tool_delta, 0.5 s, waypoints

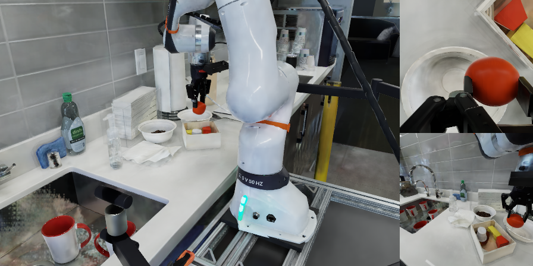R -5 402 1244, -1 100 0, -59 -1 -81, 47. Camera 526, 0 39 92, 100 0 0

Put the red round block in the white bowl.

R475482498501501511459
